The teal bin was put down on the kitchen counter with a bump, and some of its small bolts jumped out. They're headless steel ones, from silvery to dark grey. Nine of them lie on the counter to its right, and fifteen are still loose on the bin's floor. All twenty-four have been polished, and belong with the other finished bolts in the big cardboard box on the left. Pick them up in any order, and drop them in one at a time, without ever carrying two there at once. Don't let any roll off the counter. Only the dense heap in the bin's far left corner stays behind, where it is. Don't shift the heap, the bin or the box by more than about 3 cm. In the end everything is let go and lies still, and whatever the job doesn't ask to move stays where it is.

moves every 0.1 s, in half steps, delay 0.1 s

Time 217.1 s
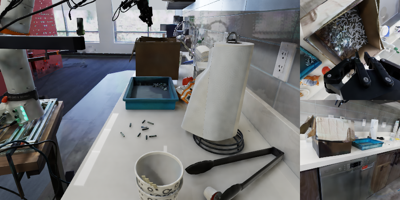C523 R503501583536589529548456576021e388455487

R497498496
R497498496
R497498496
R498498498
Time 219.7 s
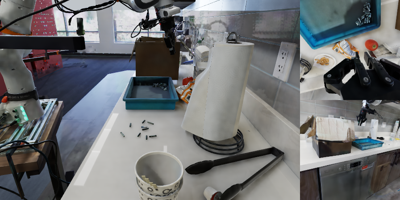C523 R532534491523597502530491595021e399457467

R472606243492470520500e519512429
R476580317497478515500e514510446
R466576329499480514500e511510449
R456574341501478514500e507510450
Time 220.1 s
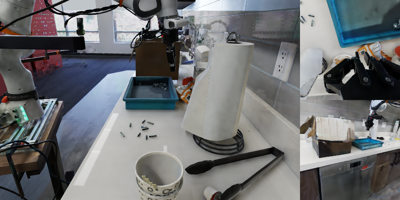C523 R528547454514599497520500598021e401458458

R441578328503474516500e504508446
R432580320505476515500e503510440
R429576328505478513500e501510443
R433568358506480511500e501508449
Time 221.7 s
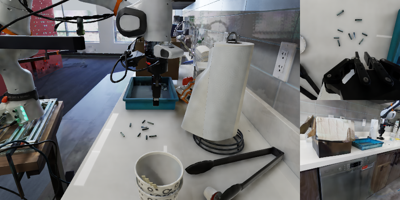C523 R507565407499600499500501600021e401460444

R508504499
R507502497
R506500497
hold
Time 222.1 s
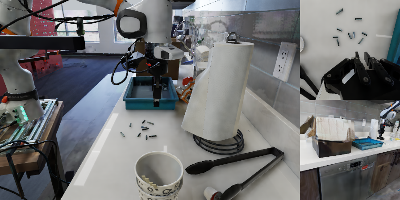C523 R508566407499600500500500600021e401460443

hold
hold
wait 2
R491508506500514500500
R482514512500526500500
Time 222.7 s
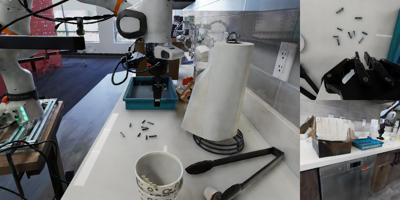C523 R508566407500600500500500600021e401460443

R475528517500540500500
R469538520500548500500
R471544520498554500500
R473546517498558502500
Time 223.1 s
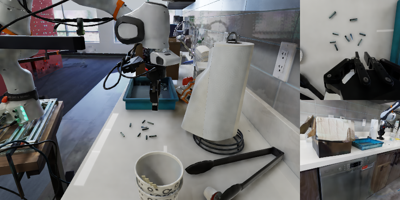C523 R507571409500600501517499599021e401460443

R480548514498558502500
R485548509498556500500
R493536503498542500500
R494534501496540501500
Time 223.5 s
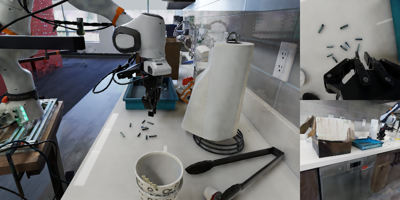C523 R504579411500600501542499591021e402461444

R496528501496538501500
R498520500496530501500
R498520500498520502500
R500518500498512502500
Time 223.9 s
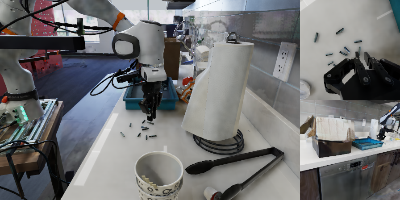C523 R503583411500600501555499583021e403462445

R500514500498508500500
R502514500496506501500
R502514500496506501500
R500514500
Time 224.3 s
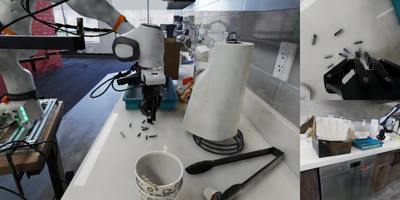C523 R503586411500600501558499582021e404463445

R500514500
R498512500
R498510500
R498506500
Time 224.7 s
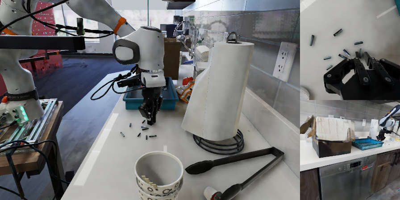C523 R504588410500600501558499582021e405464445

hold
hold
hold
hold
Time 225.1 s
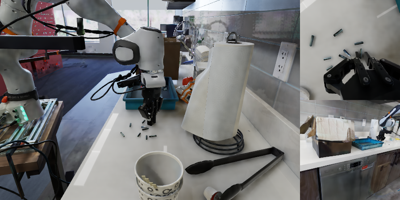C523 R503588410500600501558499581021e405464445

hold
hold
hold
hold
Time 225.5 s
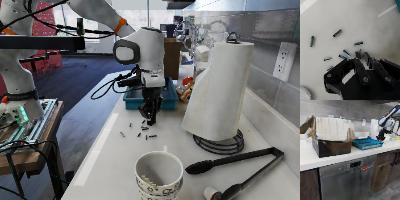C523 R503588410500600499559500580021e405464446

hold
R500502500500500500480
R500502500500498500480
R500502500500498502483
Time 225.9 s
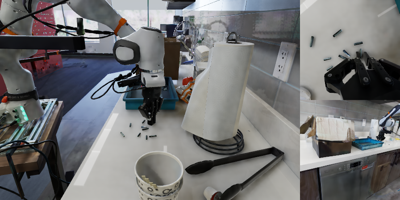C523 R504588411500600500560500580012e405464446

R498502498500498502493
R498482500
R499464504
R498438535
R498410565
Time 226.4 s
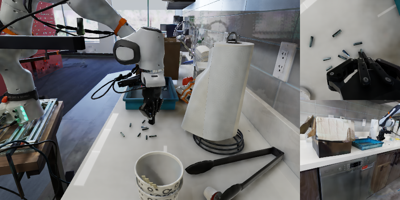C523 R504588411500600500559500580005e405463446

R495388603502500500496
R491376626504502499496
R481378640504502497496
R474384641504502497496
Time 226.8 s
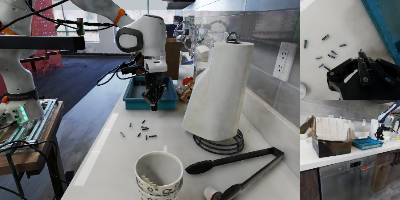C523 R507577424502600501560498580005e401459451

R469390640506502497496
R469394636506502497496
R468394634505504495496
R470396634505504495496
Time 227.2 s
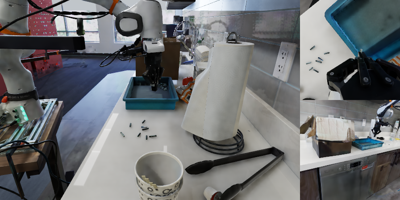C523 R507563446506600504560493580005e393452456

R471396636507504495496
R471396636507504495496
R472396635509506494496
R474396635509506492496
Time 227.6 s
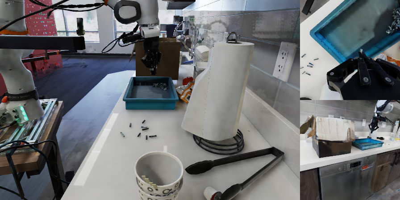C523 R506551467510599507561488578005e385448460

R474398635511506492496
R474398635511506492496
R476398633511506492496
R478398632511504492496
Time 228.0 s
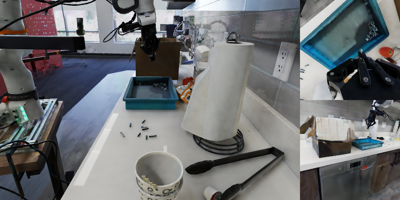C523 R506539488516598512562481576005e379445463

R482396634511504492496
R489394634511506492496
R491394634511506492496
R493394634511506492496
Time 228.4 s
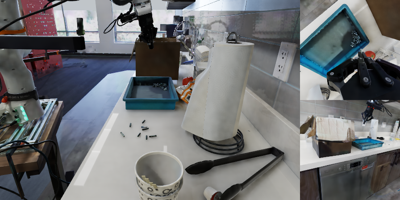C523 R504526508522596517563473573005e375444466

R493396634511504492496
R494396631509504492496
R495408617507504495496
R499422602505504495496
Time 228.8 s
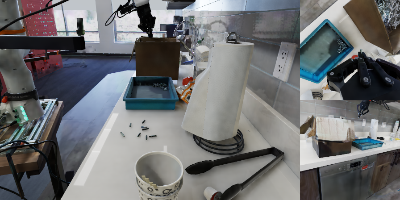C523 R503513529527593523562465570005e374444469

R502438587504504497496
R508454584502504498496
R508464588502504498496
R509468590501504496496
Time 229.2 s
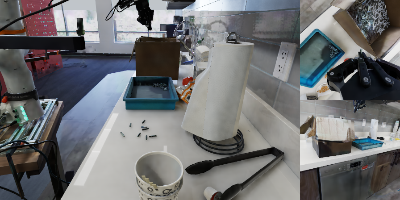C523 R502506544531592526562460567005e375445471

R509474594
R512476595501504496496
R514478595503504495496
R514480597503504493496
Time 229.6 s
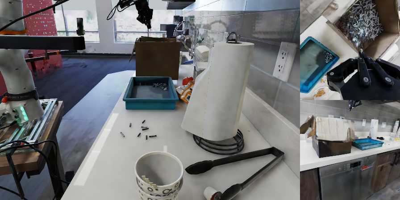C523 R501504558532591527563458566005e379447475

R518482594503504493496
R518482586503502493496
R518480572503502495496
R519480559503502495496
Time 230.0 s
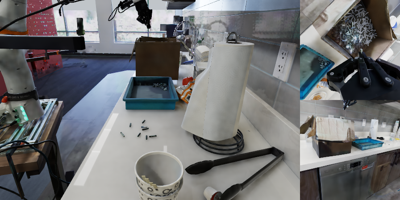C523 R500504571533590528562457565005e383450479

R519478547501504496496
R518478539
R516478532
R513480526499502496496
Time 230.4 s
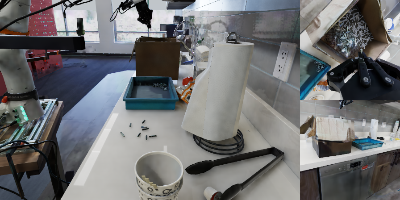C523 R501504578534589529562455564005e386452482

R512480522
R510482521
R510480521
R509482515500502498496
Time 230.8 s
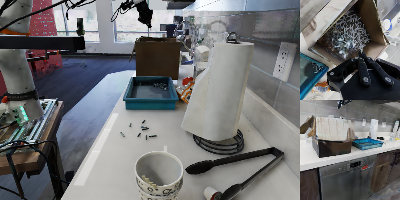C523 R502504582535589530562454564005e387453484

R508482509
R509482502
R508480500
R508480499
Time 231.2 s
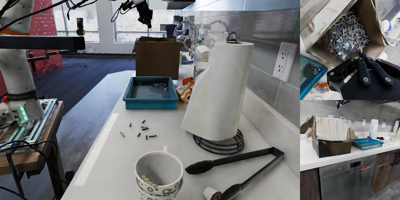C523 R502504583536588530562454564005e388454485

R504484499
R502490498
hold
hold
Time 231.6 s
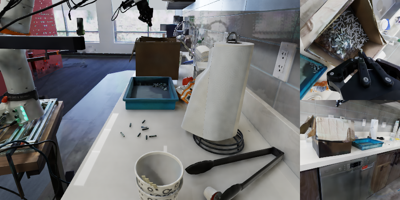C523 R503502583537588529562453563005e388455485

R500504498
R500504498
hold
hold
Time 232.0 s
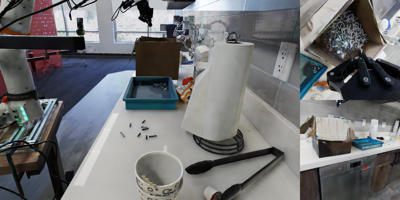C523 R503502584536589529562454563005e389455486

hold
hold
hold
hold
R498494498500500500516
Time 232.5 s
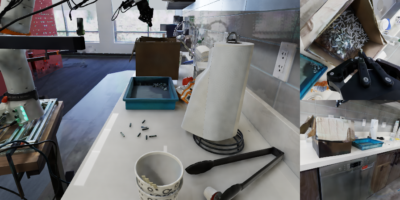C523 R503502583536589529562454563005e389455485

R498488498500500500516
R498488498500500500514
R498490498500500500505
R497492496
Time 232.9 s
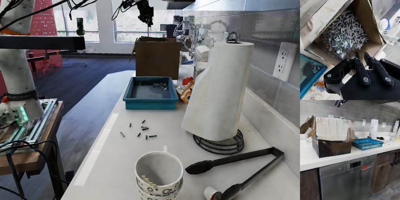C523 R503501583536588529562454563021e389455485

R497496496
R497496496
R497498496
R498498498
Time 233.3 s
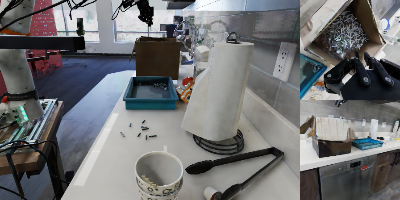C523 R503501583536588529562453563021e389455485

R498498498
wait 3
R513514473498504500500e501498494
R554556396493512505500e508496478
R603618277484524513500e518496454
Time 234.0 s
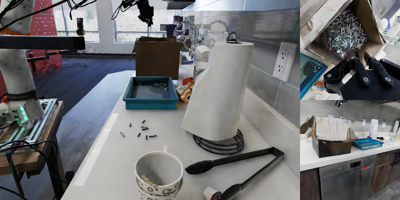C523 R504501582536589529563454563021e389455485

R592610298486522511500e516496456
R604656200483530517500e519492437
R561612291492520512500e508492454
R553658185489532518500e508490433
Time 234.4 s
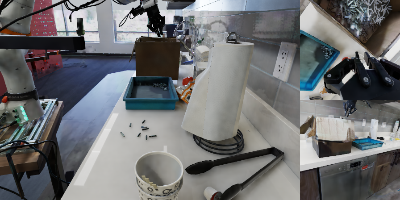C523 R520518546533593514575465557021e393455478

R526616271496522513500e501490451
R503660149493536520500e499486427
R489614246498526513500e492486447
R443652142498540521500e486482425
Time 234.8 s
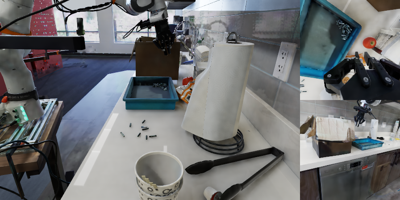C523 R526539501523597504586477545021e396455469

R443604250500528512500e482484446
R385634171501540518500e475480429
R405590278502528510500e475482452
R349610227505538515500e466480439
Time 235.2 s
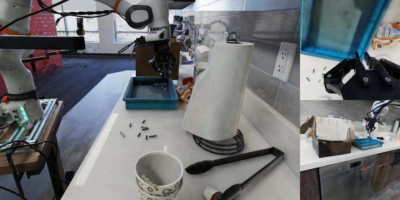C523 R518559453511599498596490527021e396455459

R385572322505526507500e470482459
R344584297506532509500e464480452
R333580314508534509500e463482454
R350566349507528505500e465482464
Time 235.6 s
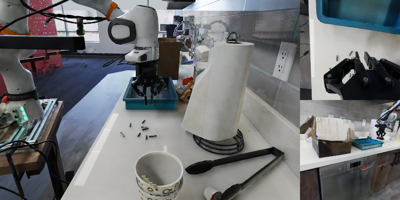C523 R497573417501600498600499510021e394454451

R401540409504518499500e472486479
R456512470501508494500
R492496510500500492500
R506490519500498492500
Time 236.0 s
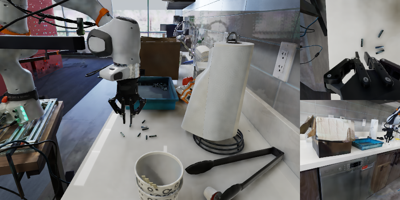C523 R481581400496600500600504499021e392453446

R507492515500498492500
R504494509500500492500
R501496506501500494500
hold
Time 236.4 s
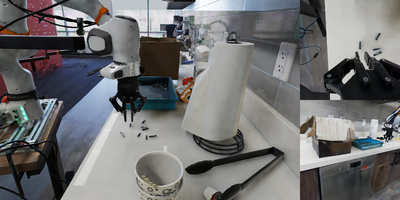C523 R482580402498600500600502499021e391452446

hold
hold
hold
hold
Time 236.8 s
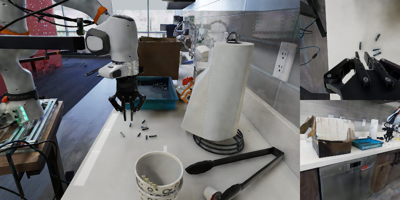C523 R482579403500600501600500499021e390452447

hold
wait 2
R506522511
R508542521
R508550521
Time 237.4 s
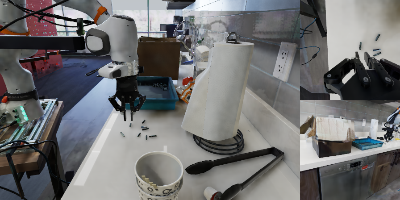C523 R482580403500600501600500500021e390452447

R509556517
R509548506
R508540500
R508528499
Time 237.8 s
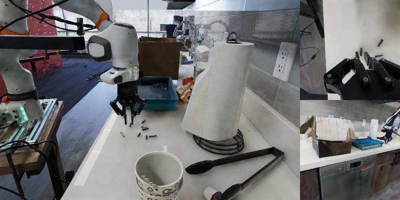C523 R482586406500600500600500500021e392453447

R508522500
R508516500
R508514500
R508512500
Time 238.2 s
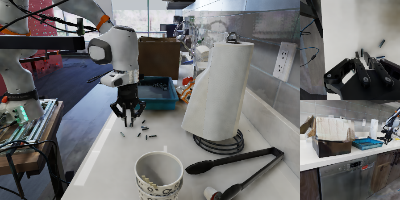C523 R482587405500600500600500500021e394454447

R508512500
R508510500500502500480
R508506499500502500479
R506504497500502500483
R503504495500502502493
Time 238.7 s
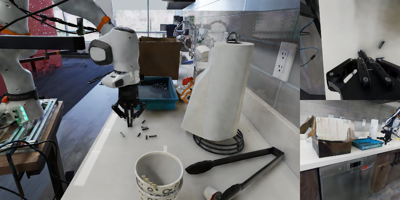C523 R482588406500600500600500500006e394454447

R502484500
R502466502
R504440534
R502416565
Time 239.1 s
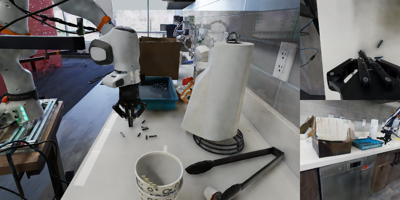C523 R484587406501600500600499499005e394454447

R500396600500498502496
R497384625500498500496
R493384638502498498496
R484390641
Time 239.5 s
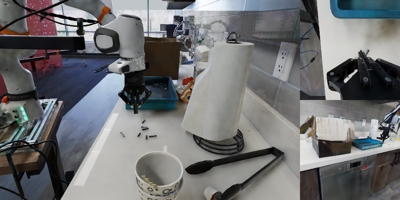C523 R489577419502600502600498499005e389451450

R477396639504498497496
R474400635
R474402631504500497496
R474404631503500495496
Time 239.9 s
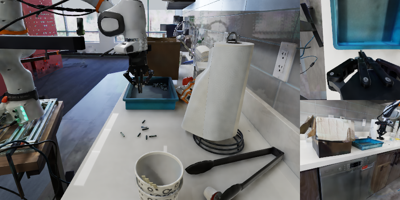C523 R492563440505600504600495499005e381446455

R476406631505500495496
R476406631505500495496
R476406631507500495496
R478406632507500495496
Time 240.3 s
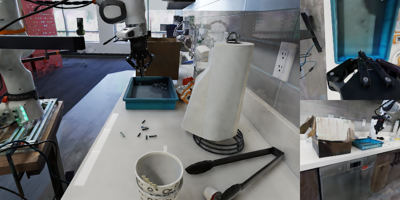C523 R493551460510599507600490499005e374443459

R482404634509500492496
R486404633509500492496
R490404632509500492496
R490404632509500494496
